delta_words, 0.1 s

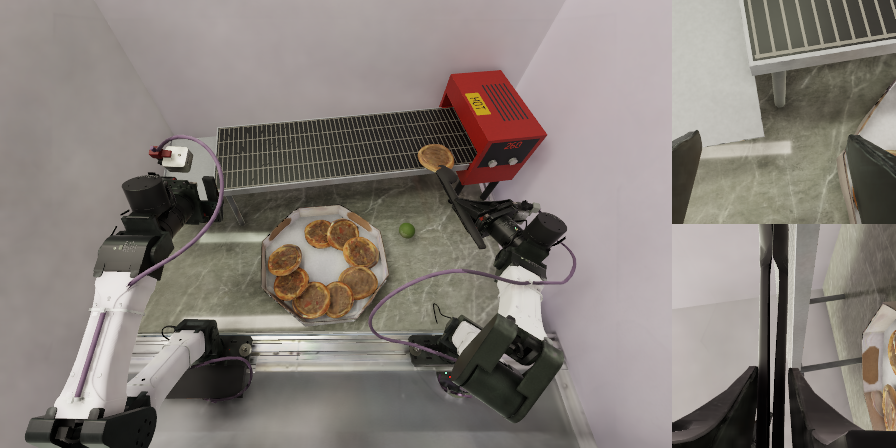R 313 608 425, -41 16 90, 1 99 -17, 18. L -301 568 405, 3 43 90, 100 0 -3, 81. Camera 856, 1 86 51, 100 -1 0

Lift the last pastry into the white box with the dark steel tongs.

R left 2 up 17 near 2 tipaway 0 close 4 L right 0 tipaway 0 close 1
